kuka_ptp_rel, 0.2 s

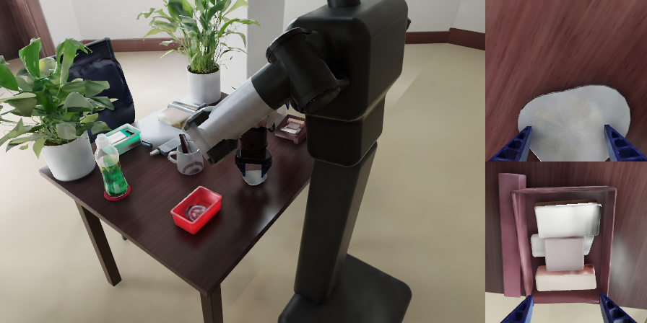R joints -51 -81 72 -116 -67 63 -133, 280 -329 104, 0 1 -100, 99 14 0, 54. L joints -47 33 -76 -107 38 76 64, 231 38 21, 8 -14 -99, -87 -50 0, 61. Camera -315 841 843, 47 -63 -62, -81 -59 0

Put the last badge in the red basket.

R: GRIP(53.2)
L: PTP_REL {A1 -2.38, A2 2.88, A3 3.01, A4 -7.77, A5 3.61, A6 5.32, A7 -1.90}
L: GRIP(42.3)
